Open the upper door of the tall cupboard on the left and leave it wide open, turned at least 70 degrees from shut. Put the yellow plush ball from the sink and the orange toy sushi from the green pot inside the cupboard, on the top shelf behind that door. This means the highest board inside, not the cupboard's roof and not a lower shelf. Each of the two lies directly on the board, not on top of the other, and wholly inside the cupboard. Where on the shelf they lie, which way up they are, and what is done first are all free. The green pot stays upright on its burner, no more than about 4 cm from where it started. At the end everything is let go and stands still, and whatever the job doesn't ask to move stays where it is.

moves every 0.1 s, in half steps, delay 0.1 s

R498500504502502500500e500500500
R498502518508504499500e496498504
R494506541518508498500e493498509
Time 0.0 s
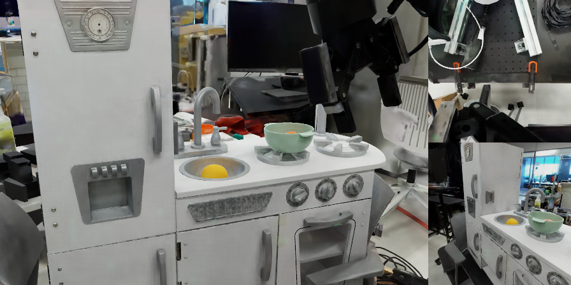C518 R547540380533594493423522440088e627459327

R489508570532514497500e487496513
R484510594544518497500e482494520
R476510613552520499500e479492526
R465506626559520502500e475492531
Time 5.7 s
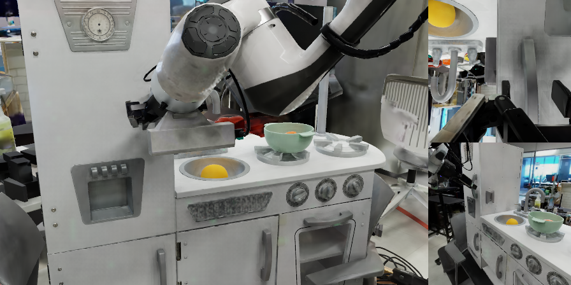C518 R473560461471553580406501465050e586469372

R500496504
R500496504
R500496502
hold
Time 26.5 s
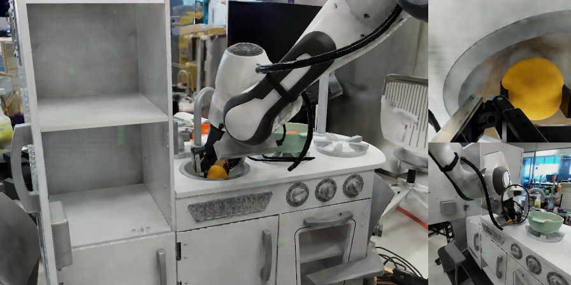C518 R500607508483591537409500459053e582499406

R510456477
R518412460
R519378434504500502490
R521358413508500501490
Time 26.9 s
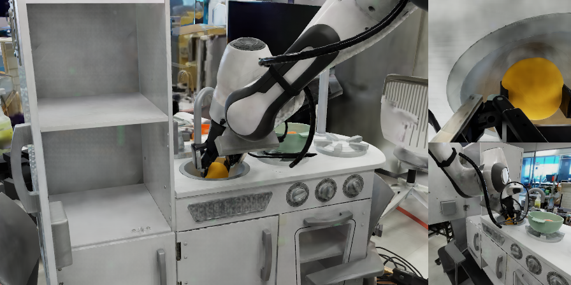C518 R500600505481591537409498459053e585492402

R516368388517498504490
R511382370523498508490
R506396361527496511490
R505404357530496513490
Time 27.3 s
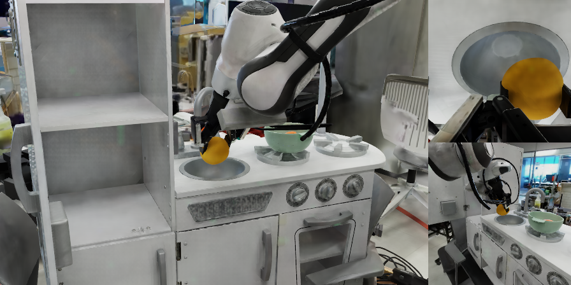C518 R499582489478586545410499457053e589477389

R499402359530496515490
R492398364530498517490
R473398372528498519490
R453398378528498519490
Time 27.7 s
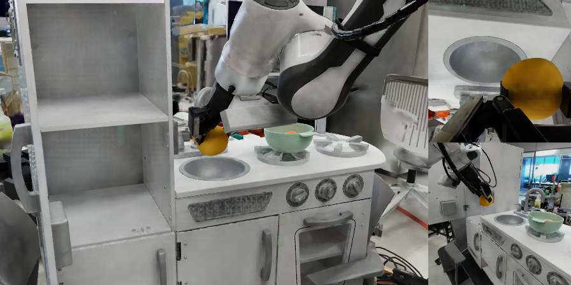C518 R497569468472577557411501455053e593466372

R440410404526496517490
R436422428524498514490
R434432449523500512490
R449448473519500508490
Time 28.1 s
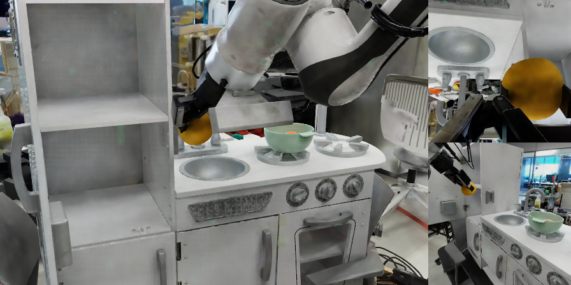C518 R490560454465569564412499453053e597462363

R438452482519500508490
R424450486521500510490
R408444483523498512490
R414450489519498510490
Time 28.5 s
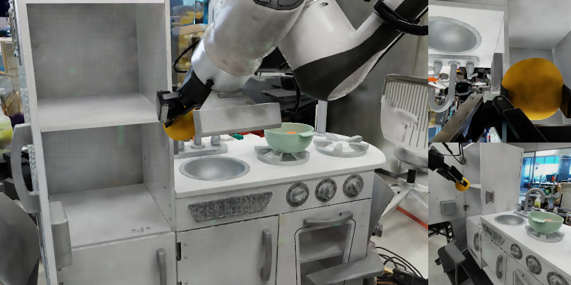C518 R482554447462562569412499453053e596462360

R405454496519498510490
R396458505521498510490
R382458508523498510490
R397468511519498508490
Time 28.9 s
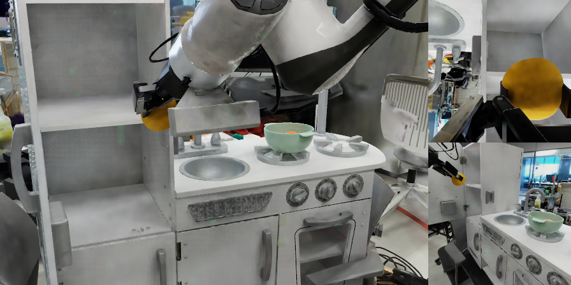C518 R474549444459556573412499452053e594462359

R392474527517498508490
R390476544515498507490
R381474557513498507490
R395480549511498505490
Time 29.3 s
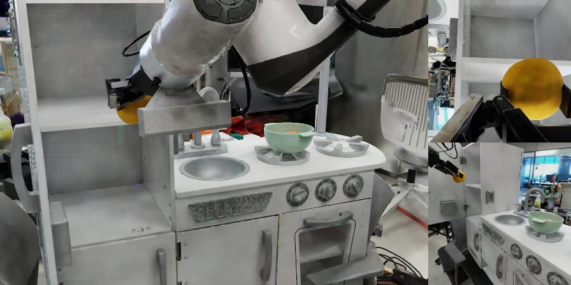C518 R462546446458550576412499452053e587465361

R400486561508498503490
R405492572508498501490
R406494586506498499490
R417496575506496499490
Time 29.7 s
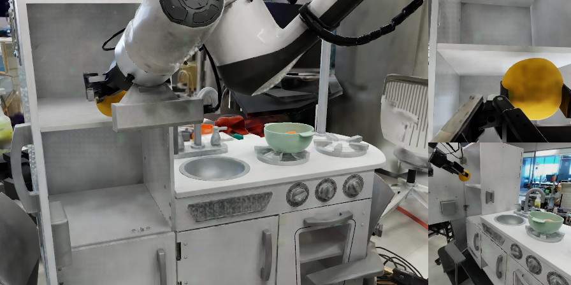C518 R454545452457547577412498452053e580470364

R418498577504496500490
R414500581504494500490
R411500588502494500490
R419500575502492500490
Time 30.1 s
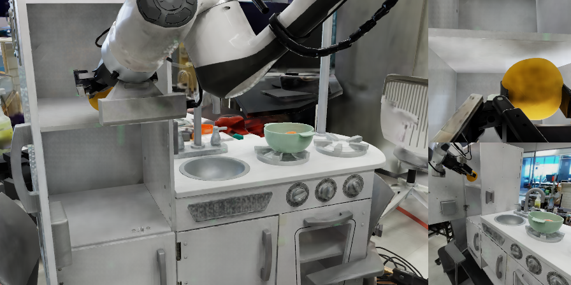C518 R447545464459547578411499454053e573476370

R419504573504492500490
R423504568504492500490
R424504564504492502490
R428502558504492502490
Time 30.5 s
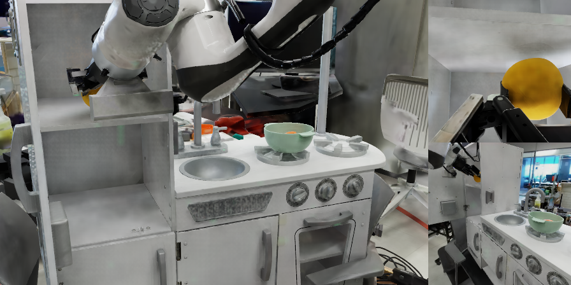C518 R442546474459548578411499454053e568483376

R435502551504492502490
R443500536504492502490
R449502527504492502490
R452506523504492500490
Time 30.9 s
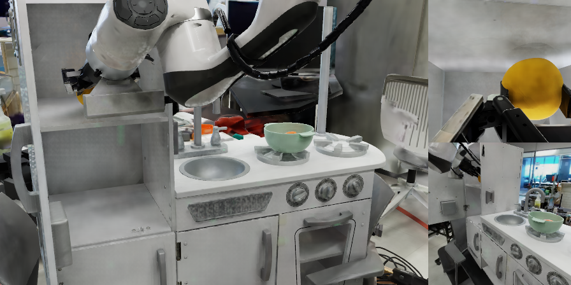C518 R438547479459547578411499454053e565489380

R456508521504492500490
R458510520502492500490
R460510520502494502490
R460510520502494502490
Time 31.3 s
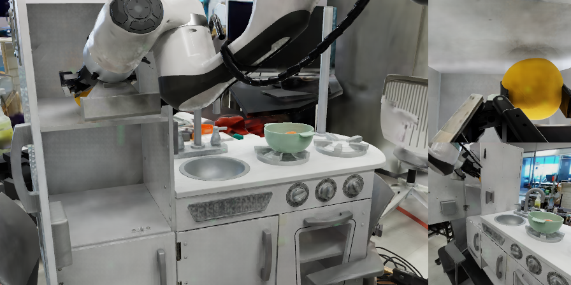C518 R437549481459547578411499453053e564492382

R461506516504492502490
R463504512504492500490
R467500508504492500490
R468498505504492500490
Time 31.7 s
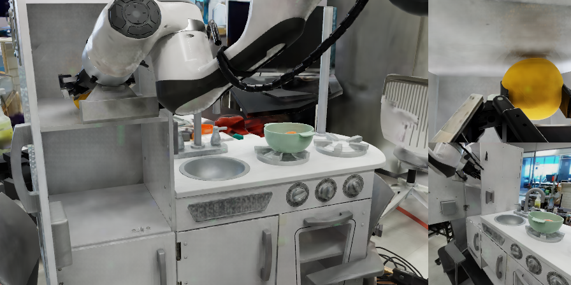C518 R436550483459547578412499453053e563494383

R470496505504494500490
R470496505504494500490
R472496505502494502490
R478494504
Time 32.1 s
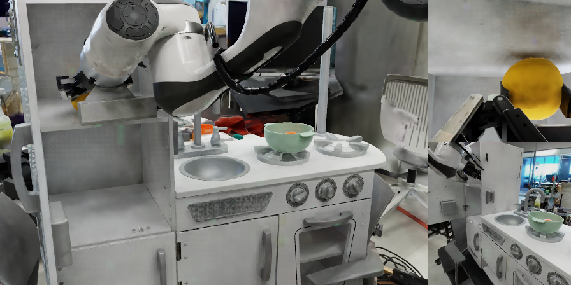C518 R434551483458547577412500452053e562496384

R486492503
R494492503
R498494500
R502496500
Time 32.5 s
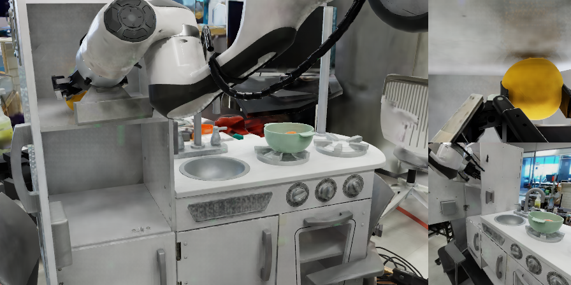C518 R431550484456546577413500450053e561498385

R504498498
R504498498
R504500498
R504500498500500500528
R504500498500500500528
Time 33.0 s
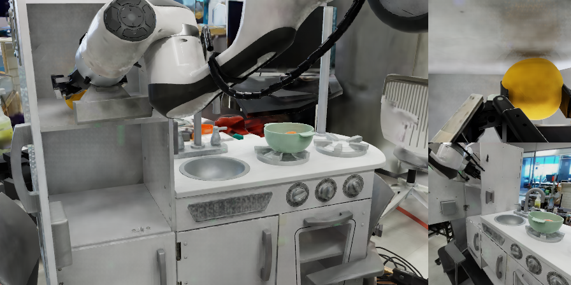C518 R431550484456546577413499450053e561498385

R504500498500502500528
R504500500500502500521
R504500500500502500511
R504500500
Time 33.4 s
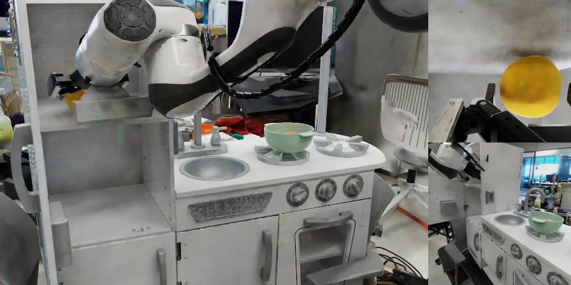C518 R431550484456546577413499450081e561498385

R504500500
R504500500
R504500500
R504500500
R504500500
R504500500
R504500500
R519492474
R533486446
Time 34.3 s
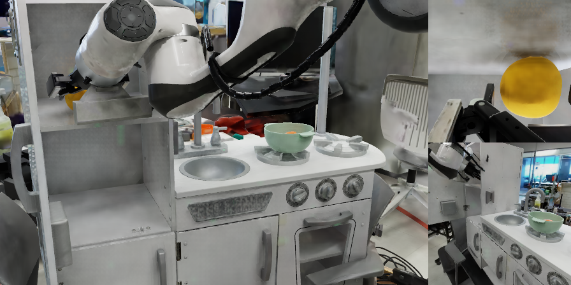C518 R432550483456546577413499451081e562496384

R544478425
R543476431
R553476428
R561478425498502496500
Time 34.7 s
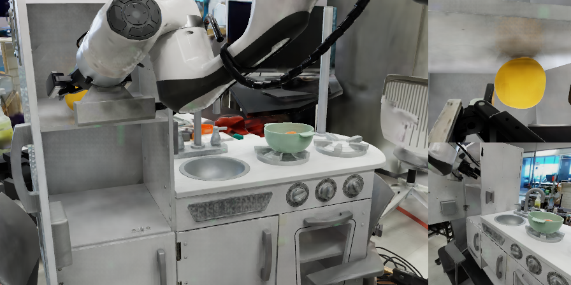C518 R434548475455546577413498451081e564490379

R566480419498502496500
R555482434
R557482432493506495500
R561484429489508495500
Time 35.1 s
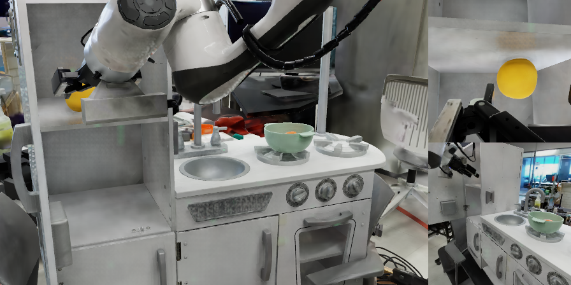C518 R442545464457547577413499451081e571480372

R564486421485510493500
R553488432487508495500
R560486435487508493493
R570488436487508491493
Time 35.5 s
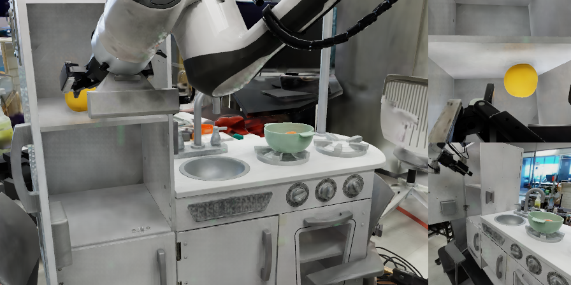C518 R448544455461552576410496456080e576473367

R578486436485508492495
R563486449489506491500
R573488470489506491500
R583492489487506491500
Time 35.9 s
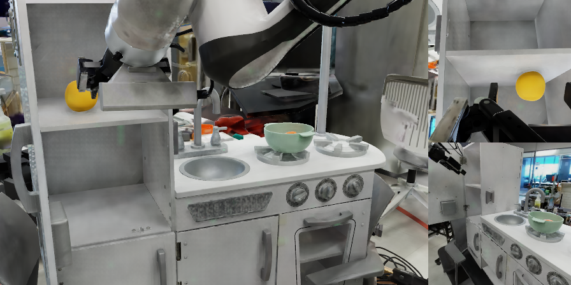C518 R458543448466558574408495461074e584467363

R595494502483508492500
R573492504487504493500
R572492515487504495494
R571494523487504495494
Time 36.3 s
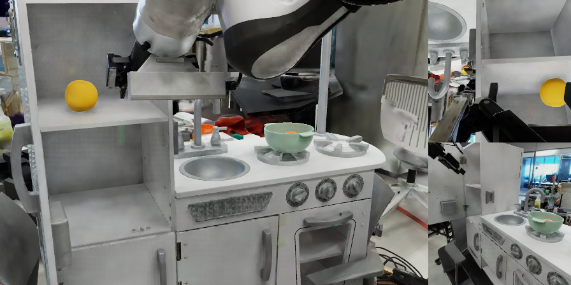C518 R471543448472565571406495468073e592463360

R576498532485504495495
R557494528487502495500
R557492530488502497500
R560492532486502497500
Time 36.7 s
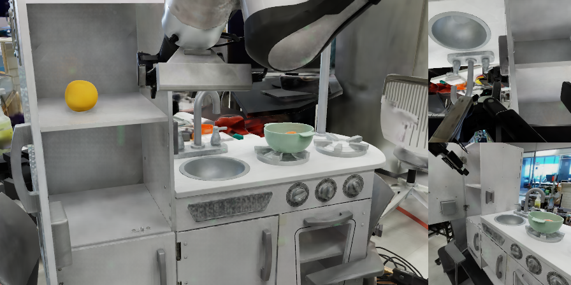C518 R482544453478570568404496473068e596462359

R568494539484502498500
R554492533488500499500
R554490535488500499494
R556492536488500499494
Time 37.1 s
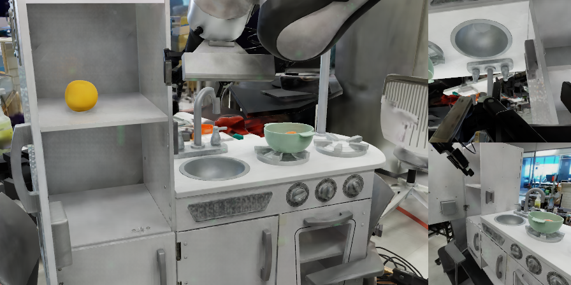C518 R493546458483575564403496478067e600460359

R565492542486502499500
R550490535490500499500
R551492541490502499500
R551494545488502499500
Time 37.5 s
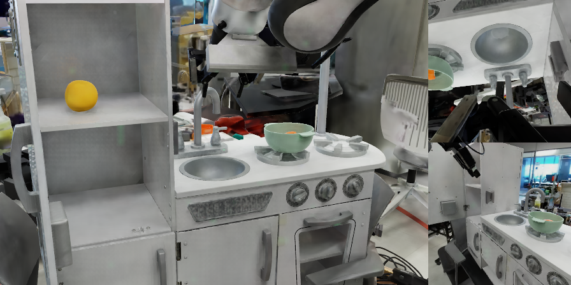C518 R505547464487580558402496483061e604460359

R560498552486504497500
R547494545490502497500
R547496549490502497495
R548500555488504497495
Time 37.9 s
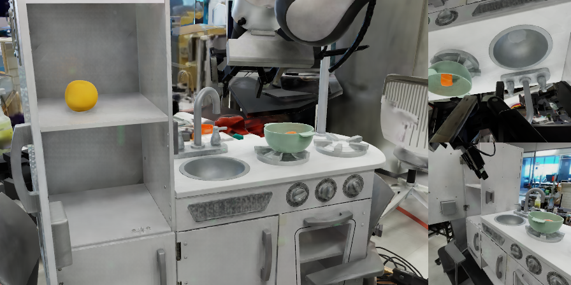C518 R514549470490584553401496487060e605459360

R553502565485504495500
R538498558490502497500
R531502569490502497500
R526508578490504497500
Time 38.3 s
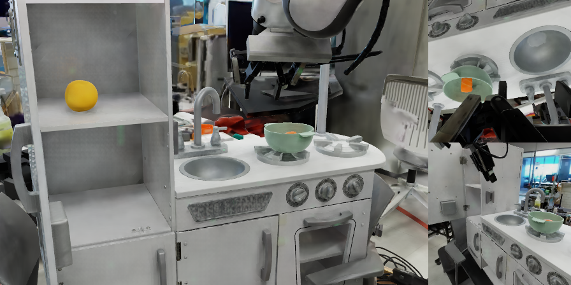C518 R524550475493588548400497492056e606459361

R529514589487504495500
R517510583490502497500
R515512587490502497494
R514516593488504497494
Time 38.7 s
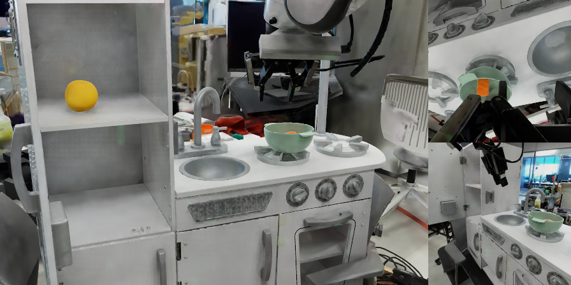C518 R532554483497591541400498497055e604461366

R519520601487506495495
R510514592490502497500
R508518596490502497500
R508522600488504497500
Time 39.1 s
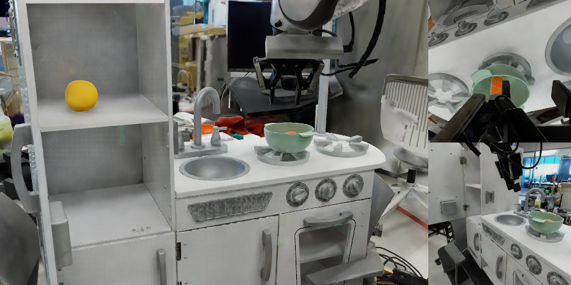C518 R538557491501593535400500501050e601464372

R513524603488504497500
R506520596490502497500
R501520590492502497494
R496516581492500499494
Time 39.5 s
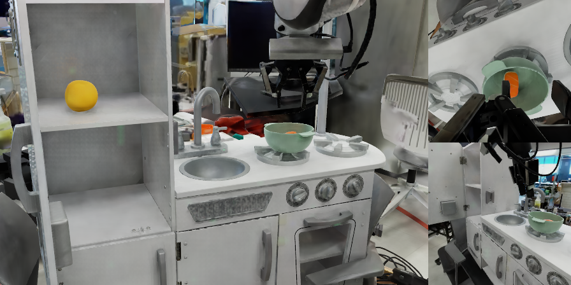C518 R543561500504596529400503506049e598468380

R494512575492500499500
R495510569494500501500
R493508563
R492506557496498500500
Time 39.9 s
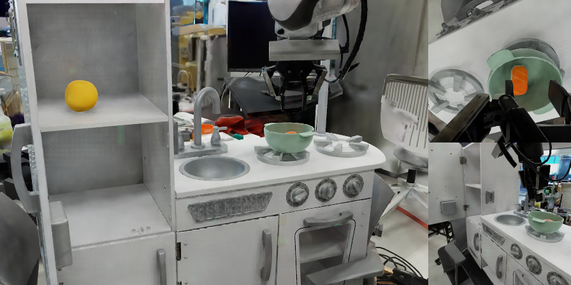C518 R545564507507597525400504509044e596472387

R489506551
R489504549
R489504547498496502500
R491504545496496502500
